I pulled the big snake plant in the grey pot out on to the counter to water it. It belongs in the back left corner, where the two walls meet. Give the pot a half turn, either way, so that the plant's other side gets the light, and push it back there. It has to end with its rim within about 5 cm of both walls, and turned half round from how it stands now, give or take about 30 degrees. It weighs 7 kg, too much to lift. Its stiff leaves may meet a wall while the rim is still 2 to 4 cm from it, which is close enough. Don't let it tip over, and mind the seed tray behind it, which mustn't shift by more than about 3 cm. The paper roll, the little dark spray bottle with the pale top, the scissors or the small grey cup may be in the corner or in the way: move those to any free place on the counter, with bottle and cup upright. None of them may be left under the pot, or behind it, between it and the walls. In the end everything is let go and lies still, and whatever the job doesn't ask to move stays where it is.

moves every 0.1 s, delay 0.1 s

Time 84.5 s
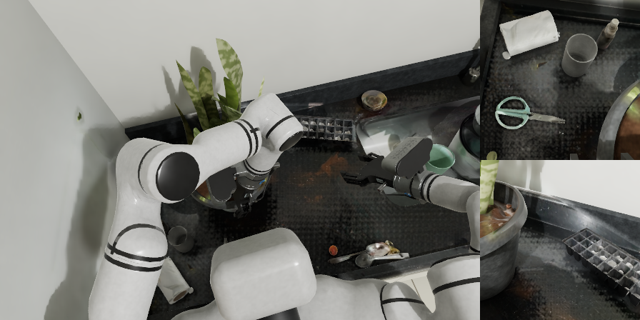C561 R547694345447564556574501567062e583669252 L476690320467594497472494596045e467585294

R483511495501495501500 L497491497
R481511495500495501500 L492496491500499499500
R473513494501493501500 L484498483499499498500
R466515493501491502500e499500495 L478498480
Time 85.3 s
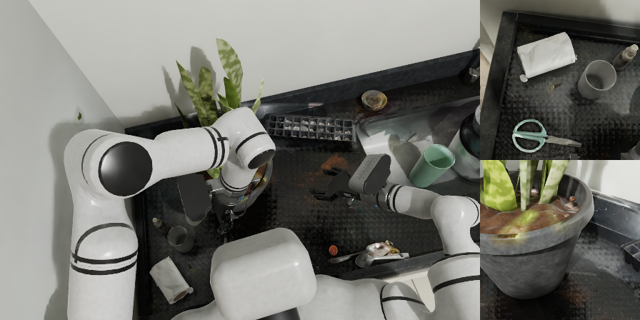C561 R529704340436561547561502580062e581669249 L466688309469595495469495595045e457575291

R479509497501495501500e507497501 L484500487
R478509498501495501500e510497502 L485500487500499498500
R476512497501493500500 L481501483
R468514496501492501500 L474501477499499499500
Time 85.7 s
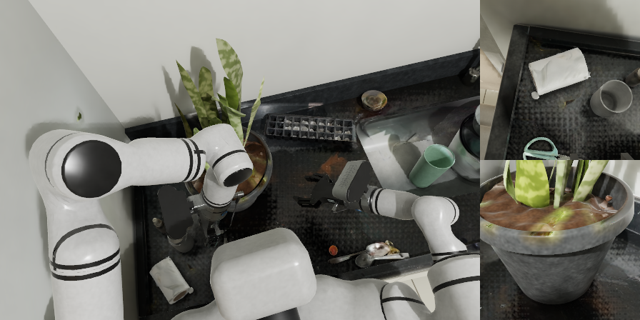C561 R518708337431559541552502585062e582669251 L459689302471595494468496595045e451571289

R465510502501494501500 L475501477499499499500
R465507507501495501500e501501518 L475501477499498499500
R467503509501496501500e506499520 L478501479
R482503506 L487501487500499498500
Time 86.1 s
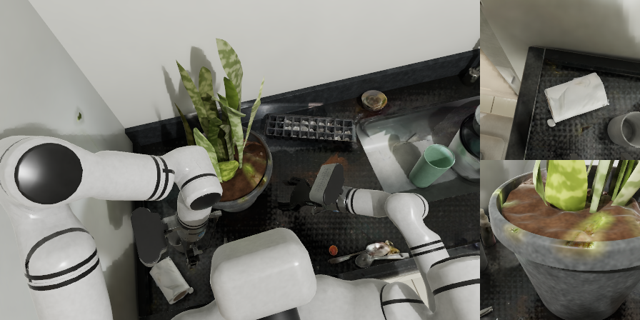C561 R502713338426558535544501590062e580671256 L448690291471595491465498594045e443567285

R494501503 L490501490
Re511496504 L489501491
Re514494504 L488500490499499500500
R502501501 L492500492
